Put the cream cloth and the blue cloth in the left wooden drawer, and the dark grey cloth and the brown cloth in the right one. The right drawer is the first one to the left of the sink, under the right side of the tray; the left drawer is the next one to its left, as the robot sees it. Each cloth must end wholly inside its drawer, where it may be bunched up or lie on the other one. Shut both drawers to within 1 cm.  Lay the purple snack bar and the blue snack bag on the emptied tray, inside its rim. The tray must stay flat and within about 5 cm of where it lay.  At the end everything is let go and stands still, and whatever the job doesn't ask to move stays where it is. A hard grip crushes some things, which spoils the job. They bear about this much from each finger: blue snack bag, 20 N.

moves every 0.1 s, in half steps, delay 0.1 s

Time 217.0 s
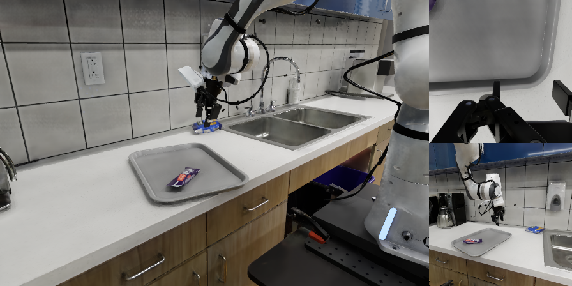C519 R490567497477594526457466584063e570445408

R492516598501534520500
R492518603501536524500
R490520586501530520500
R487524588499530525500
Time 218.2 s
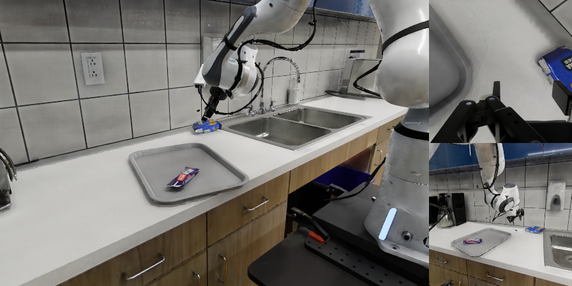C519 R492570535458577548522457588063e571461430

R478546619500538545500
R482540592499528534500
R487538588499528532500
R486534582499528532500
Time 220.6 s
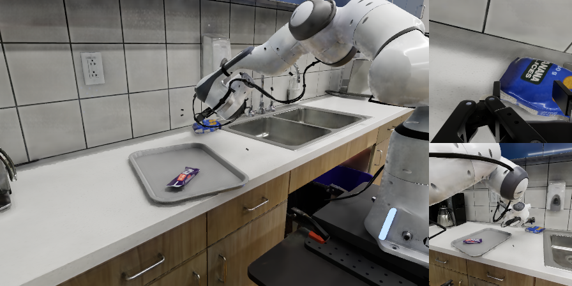C519 R489580566452556567567475570063e574495451

R497496499
R498496496
R500498496
R500498496
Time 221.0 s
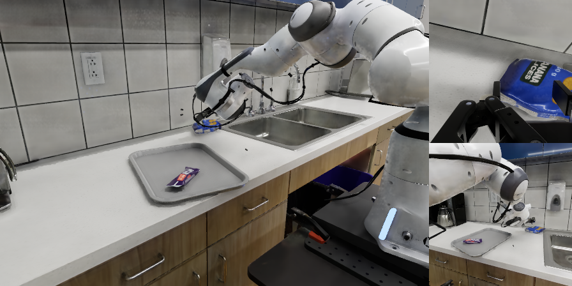C519 R488580566451556567568475569063e574496451

R503500496
R503500496
R503500496
R503498496
R501498497
R500498496
R500498496
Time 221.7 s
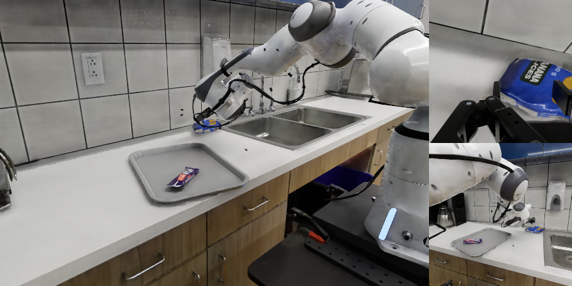C519 R488580566452556567568475569063e574496451

R500498496
R500498496
hold
hold
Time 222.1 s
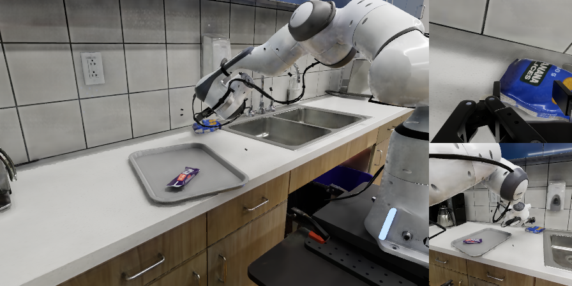C519 R488580566452556567567475569063e574495451

hold
hold
hold
hold
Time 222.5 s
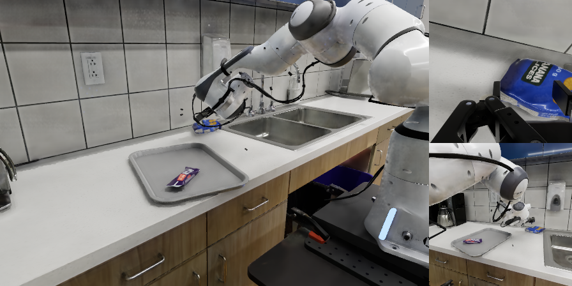C519 R488580566451556567567475570063e574495451

R504502503
R483508520503502501460
R462514535504504503460
R459512534504504503460
R448514543505504506460
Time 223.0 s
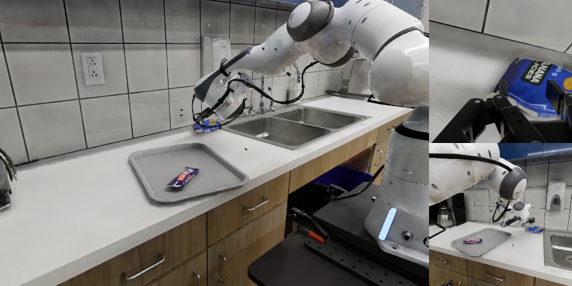C519 R487580567452556567567474569045e572496450

R445518546506506508460
R450524551506506508470
R462524544506506508479
R471528540504506507489
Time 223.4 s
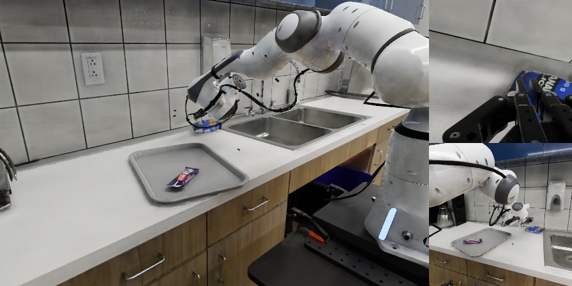C519 R481581570452555569567473569007e565501449

R479530538504506507500
R485530537504506507500
R485528532504504507500
R488530529502504508500
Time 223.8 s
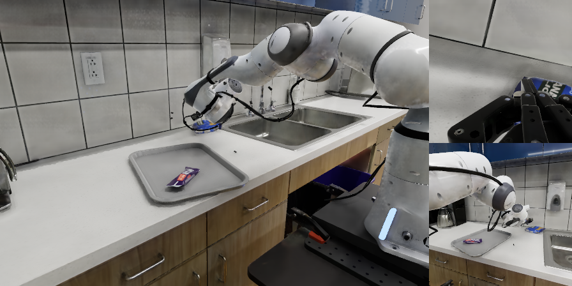C519 R478583574453554570568472568000e560508447

R489530526501504506500
R490530525501504506500
R489526522503504505500
R490522516503504505500
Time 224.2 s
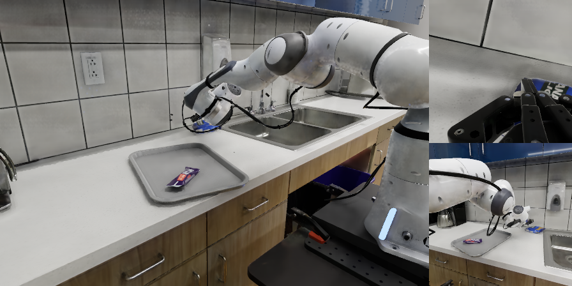C519 R478585576453554570568473568000e559513446

R490518512503504505500
R494516510501504506500
R496516509501504506500
R497516508
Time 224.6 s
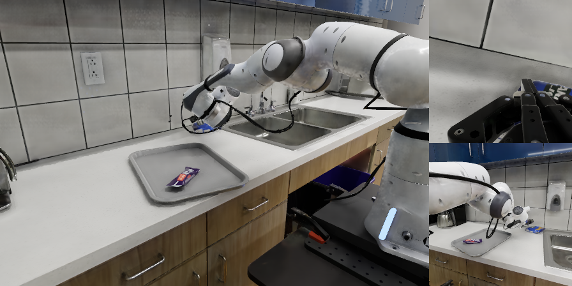C519 R477586577453553571569472567000e557516445

R500512509
R501502511
R499490512
R498484510
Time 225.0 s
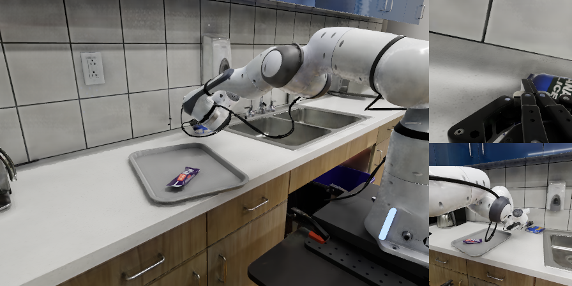C519 R477590577453553571570474566000e557520445

R499486507
R499492503
hold
R501502497
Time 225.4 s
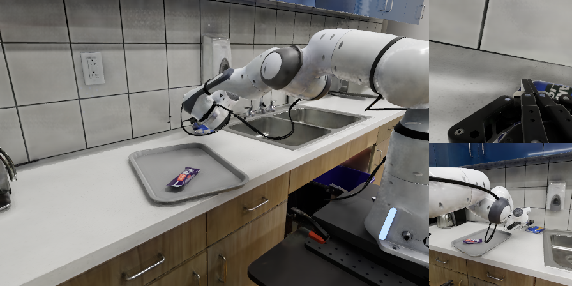C519 R476587578453551572571474565000e556521445

R501504497
R501504497
R501504497
R501502497
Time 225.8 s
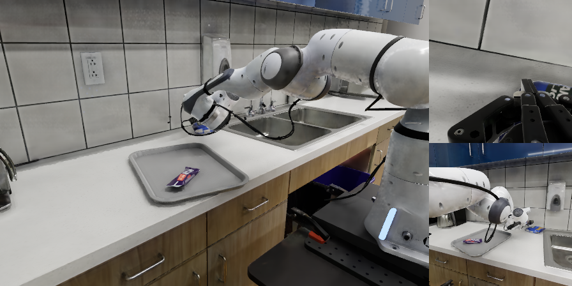C519 R476588578452551572571474566000e556521445

hold
R502506499
R502512499
R502516499
R502518499
R503516501
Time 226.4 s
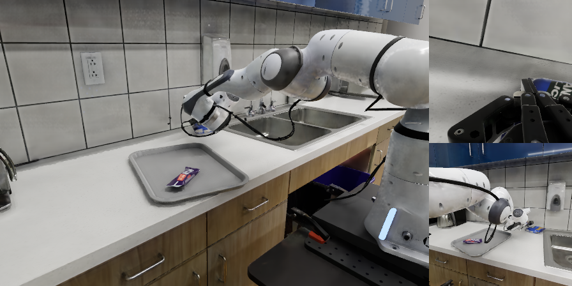C519 R476589578452552571571474566000e556522445

R502514504
R501512506
R501514506
R500518504
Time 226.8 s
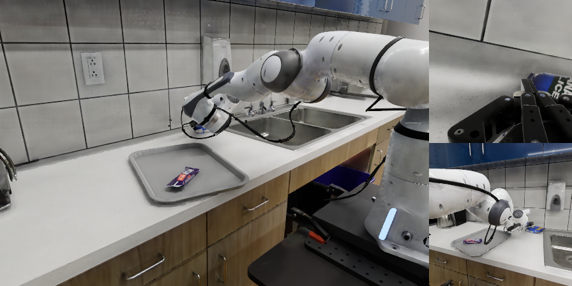C519 R477591577453552571570474566000e556523444

R499522503
R500500500
R500500500
hold
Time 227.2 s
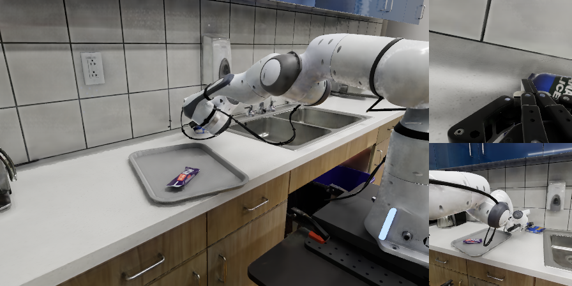C519 R476592578452551571571474566000e556525444

hold
R504504500
R507510501
R514510502
R521510502
R536510504500502500500
R545510504501504497500
R553512502500504496500
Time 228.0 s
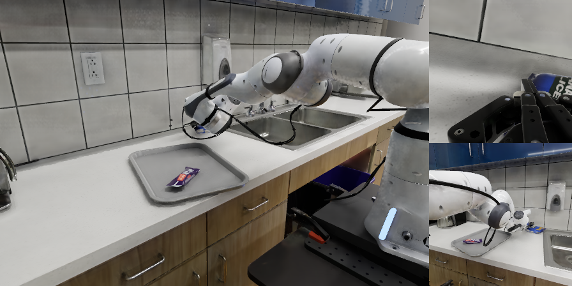C519 R478592579452551572571475565000e558525445

R551510499500504496500
R549508495
R551508494500504496500
R550508492497504495500
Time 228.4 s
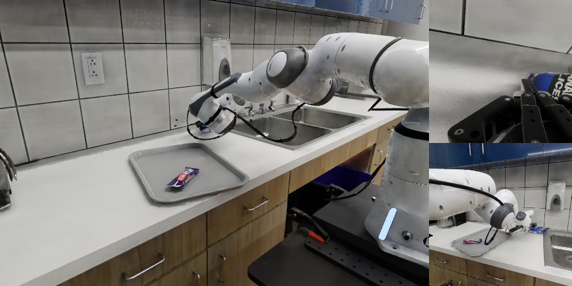C519 R484592580454550573573475563000e561523447

R549508491497502495500
R537508488
R534508487499500494500
R534508487
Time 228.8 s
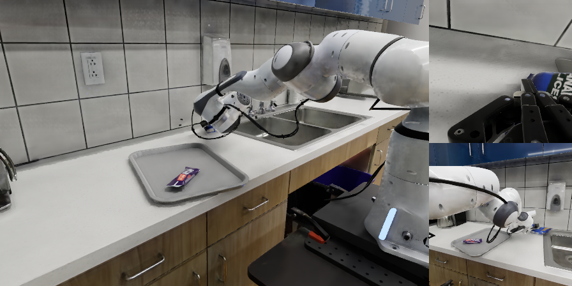C519 R490592582456551574575475562000e565520450

R532506488500502496500
R527506486
R525506487
R525506487
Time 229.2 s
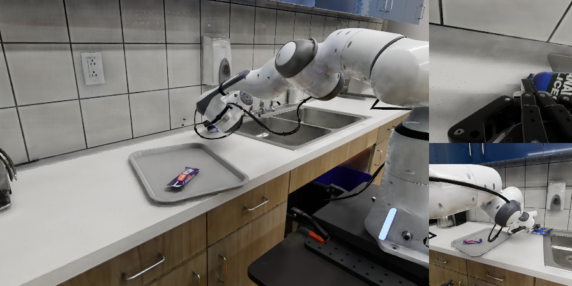C519 R493592582457551575575475561000e568519451

R528506488
R530506489499500494500
R526506489
R520506487
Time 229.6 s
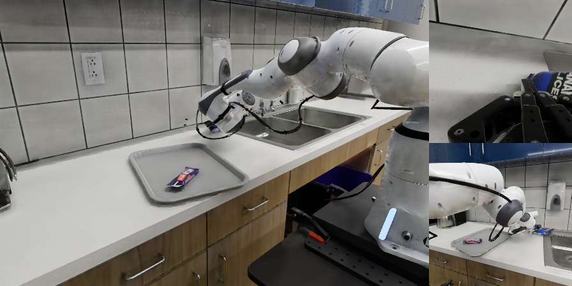C519 R496592582457551575576475561000e570518452

R514504488
R511504487
R511502487
R512502489
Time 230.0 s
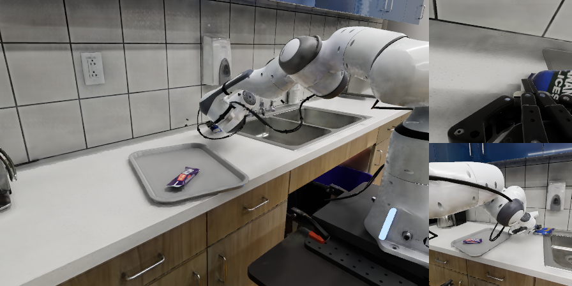C519 R496593582457551574575475561000e570517452

R509500491
R506498495
R501494497
R497492499
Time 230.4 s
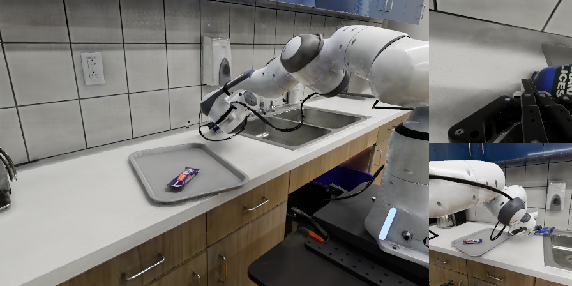C519 R498594580458552574575473561000e572516452

R496492500
R496494502
R497496504
hold
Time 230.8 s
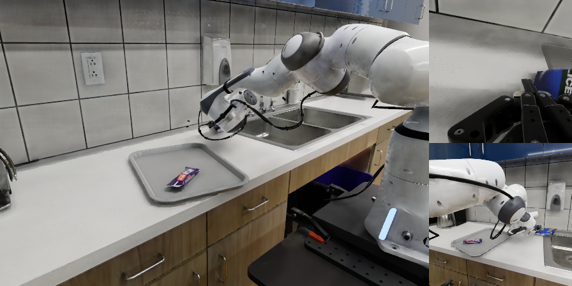C519 R498593580458552574575473561000e572515453

hold
hold
hold
hold
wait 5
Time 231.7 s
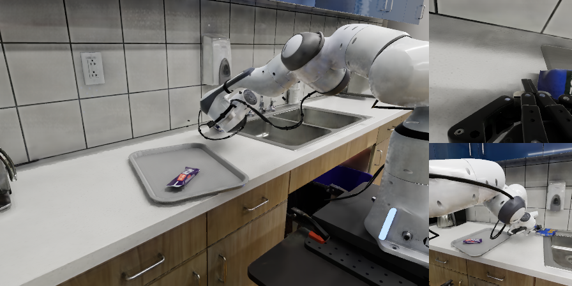C519 R498593580458552574575473561000e572515453

hold
hold
hold
R500504500
R500504500
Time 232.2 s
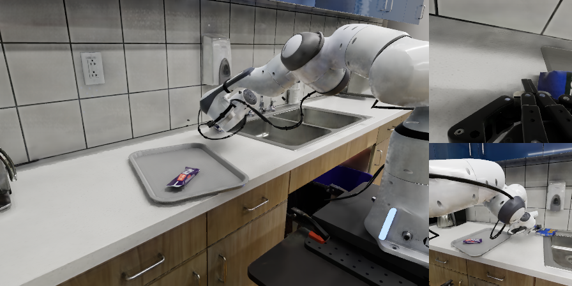C519 R498593580458552574575473561000e571514452

R501504502
R499482485501500497500
R496458471502498495500
R505444466503490485500
R513438464505482475500
R527438466506476468500
R542444467506474463500
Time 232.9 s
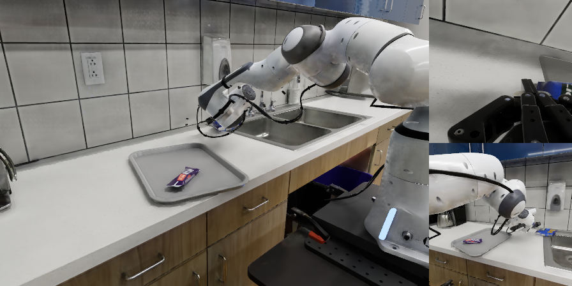C519 R496588579458551575572468562000e571510452

R537466467501480472500
R529484469497486481500
R520498469495490489500
R512506471494492492500
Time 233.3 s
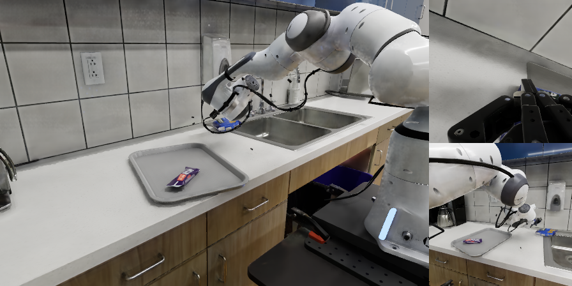C519 R500580578459553574562456565000e574500452

R510506475493494495500
R509502478493494495500
R505502479494494496500
R503504480495496498500
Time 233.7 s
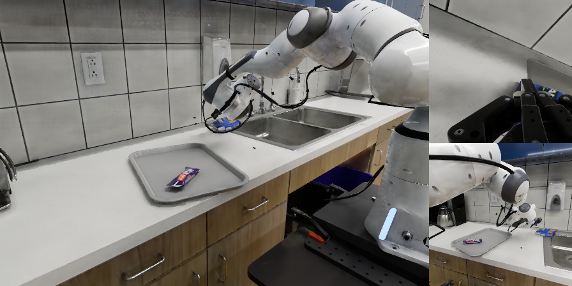C519 R501580577459554573560455567000e575498452

R500510482
R497512486
R494510492
R493504499
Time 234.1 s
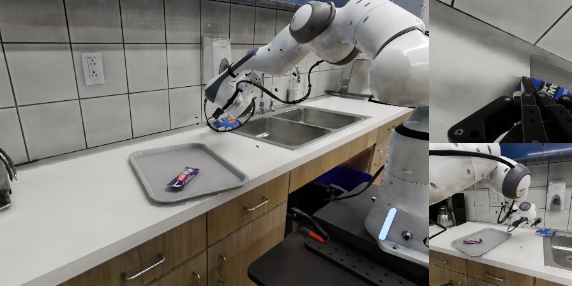C519 R502580575459557571558456569000e576495452

R495498503
R496496506
R496496506
R496498506
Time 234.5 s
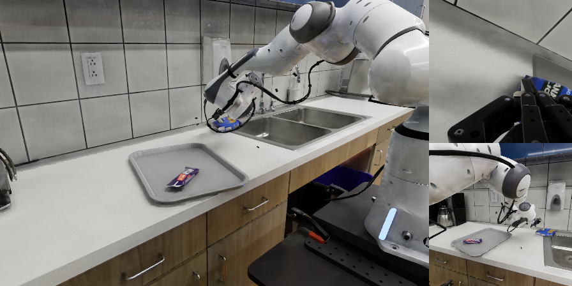C519 R502581574458557571557456569000e576495452

R498498505
R498498505
R499500507
R501500506
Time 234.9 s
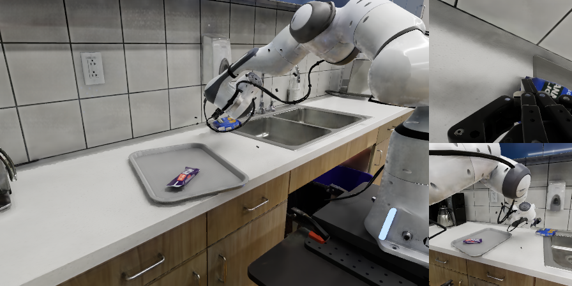C519 R501580574458557571558457569000e576495452

R500502504
R499504503
R499504503
R499504503
hold
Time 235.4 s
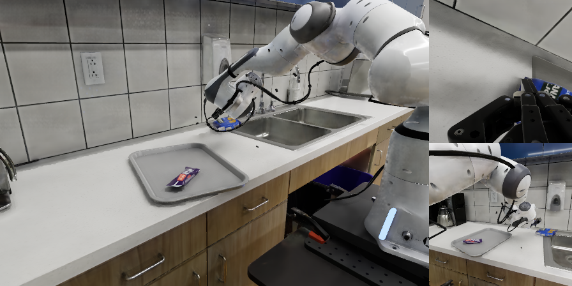C519 R502580575458557571558457569000e576495452

R512496505505490488540
R524490508509482478540
R539488509513474469540
R547490508512470462540
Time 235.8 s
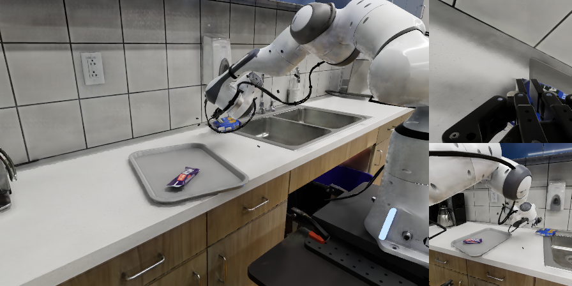C519 R502580576458556572554452569017e577495452

R552492505510466459540
R552492500509466457540
R555492497508464455540
R555494494508464455536
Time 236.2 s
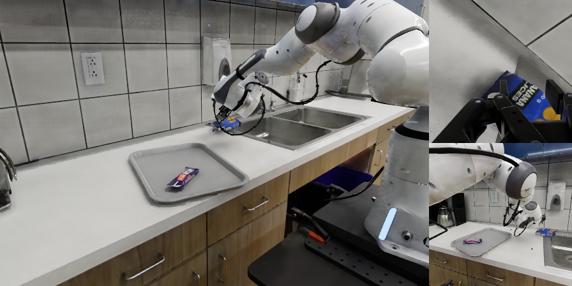C519 R508578580457557570535439571053e581495453

R563498495510462459527
R569502498511460461518
R572510501512460462508
R571514502511458465500
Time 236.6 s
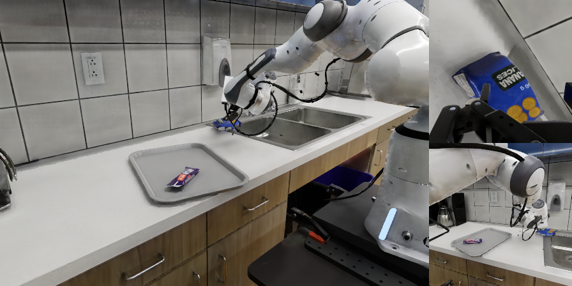C519 R517578583456559568511429569085e588494454

R565520505512458467500
R559526506513458469500
R552526509514460470500
R541524510511464474500
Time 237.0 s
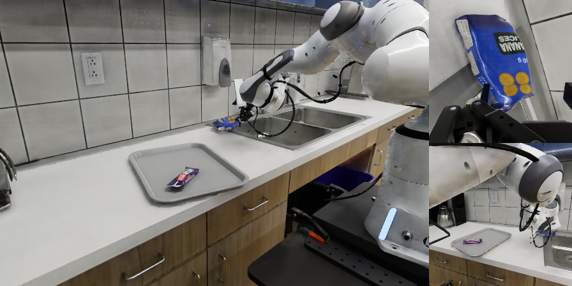C519 R528579585453561564487424563084e600495455

R531520511510468477500
R514516506507476483500
R507514505504480487500
R504512503504482487500
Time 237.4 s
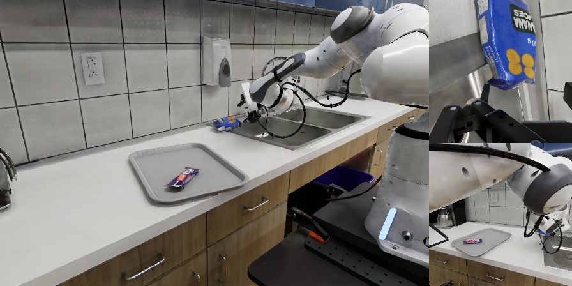C519 R535581588452562561472422557084e607499456

R504512503504482487500
R507512501503482487500
R509512500503482487500
R510512502503482487500
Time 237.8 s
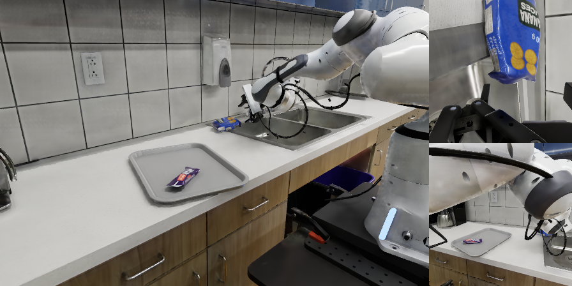C519 R537582589451563560466422553084e609501456

R507512501503484489500
R501510497501486493500
R495508494499490494500
R489508492499490494500
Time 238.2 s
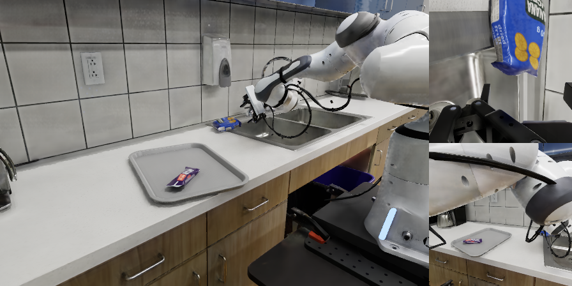C519 R539583590450563560461422550084e611503456

R486506491499492494500
R486506491499492494500
R488506490497492495500
R489504492498494496500
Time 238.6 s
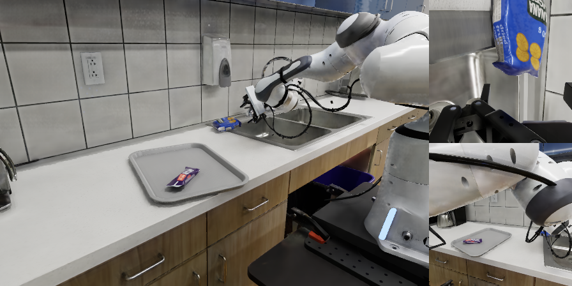C519 R539583590450563559460423549084e611503456

R493502495
R496500497
hold
hold
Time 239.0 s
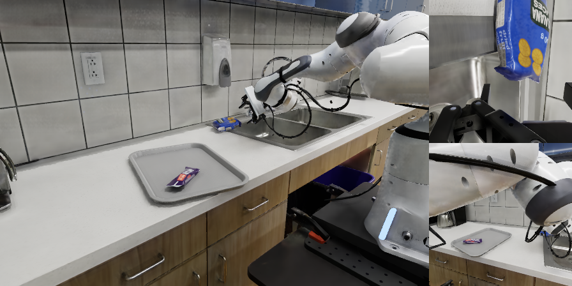C519 R538584589449564557458423548084e611504456

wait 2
R498520501505498504500
R494542501509494509500
R485560506514492515500
R480570515519492519500
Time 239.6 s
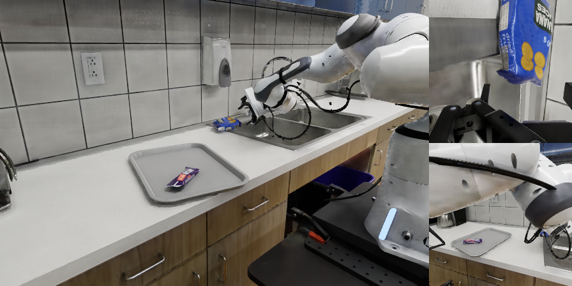C519 R537586589447563556457423546084e611507456

R473558530518496518500
R468542543517502516500
R476522541514504511500
R475508542511504508500
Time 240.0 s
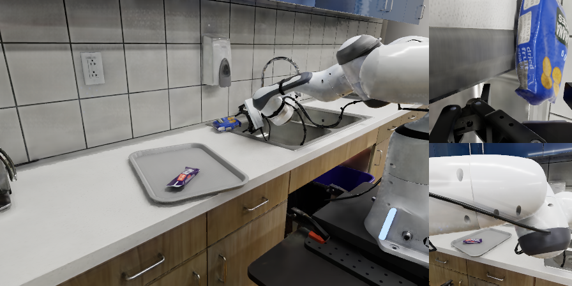C519 R532595590440556557461417540084e611521456

R474502541510504506500
R483500533507504505500
R484502531506502504500
R487506527504502503500e451526496
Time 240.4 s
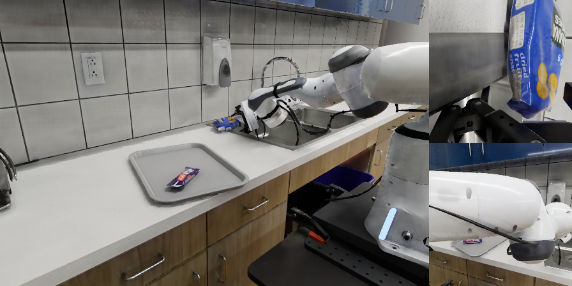C519 R527595594439552559463415537084e605527456

R489506526e449522497
R493502522504504503500
R490500521504504503500
R491504518
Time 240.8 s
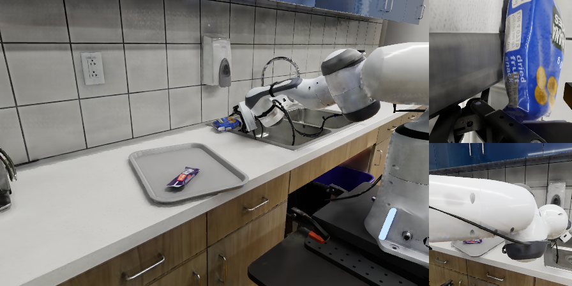C519 R525596596438551560463414536084e599530456

R492506520505502504500
R489506519505502504500
R493506517503504505500e454516494
R497508513e464508496
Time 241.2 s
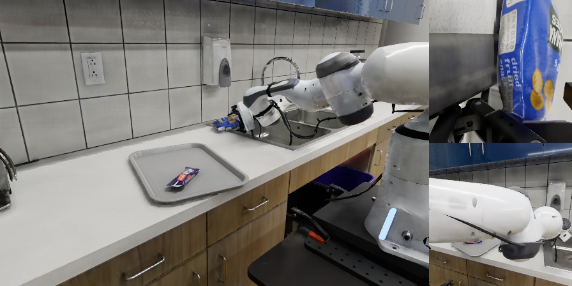C519 R523596598437550560464413534084e595532455

R500504509
R501502506
R504504503
R504506503
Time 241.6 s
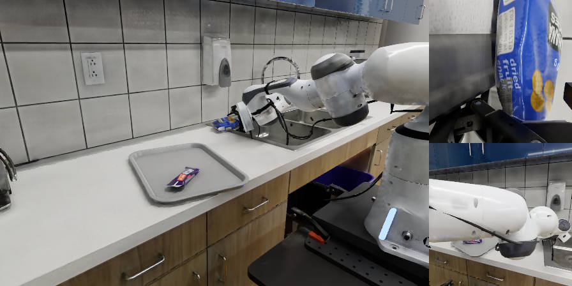C519 R523596599437548561466412534084e592533455

R504504503
R504502503
hold
hold
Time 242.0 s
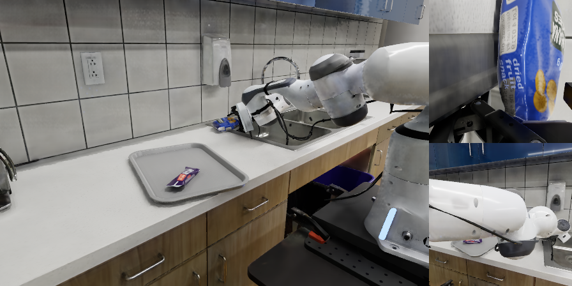C519 R523596599438549561466413534084e591533455

hold
hold
hold
hold
R499492498500500500482
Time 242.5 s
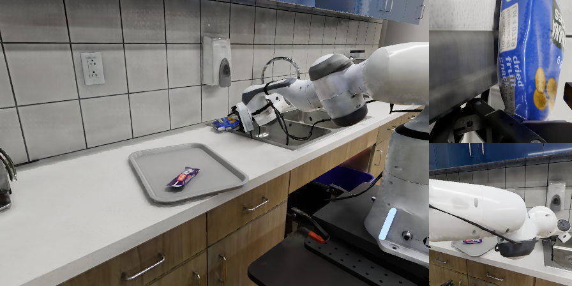C519 R523596599438549562466413534084e591533455

R499484498500500500482
R499476498500500500485
R498470496500500500495
R500468496
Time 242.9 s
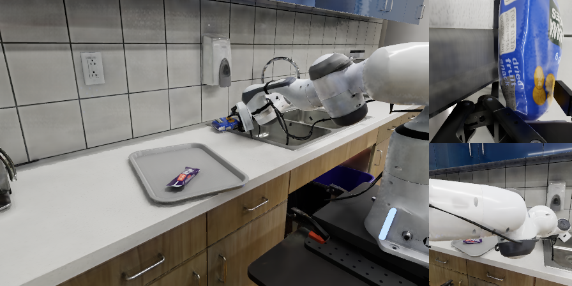C519 R523595600438549562465413534066e591532455

R502468495
R504468494
R504470491e528452510
R504478491e524458508
